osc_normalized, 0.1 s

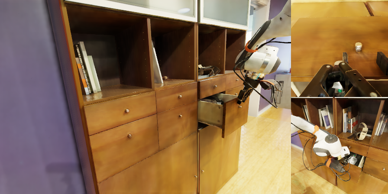R 551 -298 192, 34 5 -94, -18 98 -2, 54. Camera -10 614 474, 90 -39 -22, -41 -91 -8

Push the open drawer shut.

[0.054, 0.011, 0.000, 0.003, -0.012, 0.002, -0.22]
